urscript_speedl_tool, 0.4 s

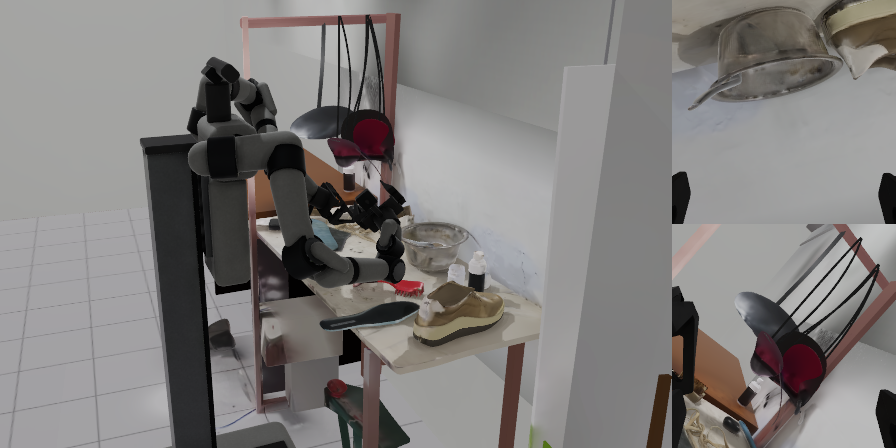R 91 550 1738, -36 -37 86, 76 -65 4, 89. L 31 629 1832, 74 53 42, -35 -22 91, 89. Camera 837, 0 34 94, 100 0 0

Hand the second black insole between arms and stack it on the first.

speedl(in_tool([-0.024, -0.091, -0.067, 0.69, -0.13, -0.01]), a=5) # right
rq_move(1) # right
speedl(in_tool([0.000, 0.000, 0.000, 0.00, 0.00, 0.00]), a=5) # left
rq_move(1) # left
